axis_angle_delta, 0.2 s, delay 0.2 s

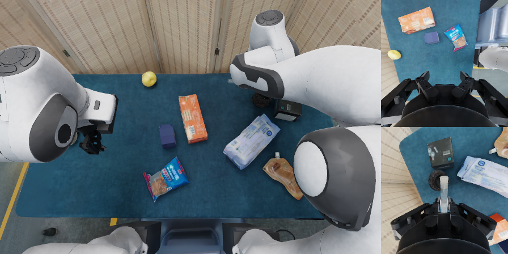R 634 -267 176, 9 -18 -98, -91 38 -15, 18. L 338 252 322, 3 1 -100, -100 1 -3, 85. Camera 130 -17 875, 39 3 -92, 2 -100 -2

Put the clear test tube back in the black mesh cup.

right position: -0.5 -4.6 3.3; rotation: -0.94 0.14 0.30 15.0; gripper: 0.0
